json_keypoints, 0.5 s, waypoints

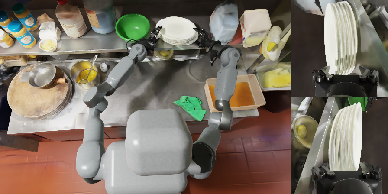R 787 -355 318, 82 47 -34, 29 17 94, 86. L 817 -138 314, 76 -55 -35, -28 20 -94, 86. Camera -43 -9 1322, 38 -1 -93, -5 -100 -1
{"right": {"points": [689.2, -411.1, 359.0, 771.5, -364.2, 268.2, 802.7, -345.8, 368.2]}, "left": {"points": [726.0, -71.8, 355.2, 802.4, -127.1, 264.0, 831.8, -148.8, 363.6]}}

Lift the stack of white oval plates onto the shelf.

{"right": {"points": [627.9, -445.6, 369.1, 710.0, -399.3, 278.0, 741.5, -380.7, 377.0]}, "left": {"points": [669.2, -31.5, 368.6, 745.2, -87.2, 277.5, 774.7, -109.0, 376.6]}}
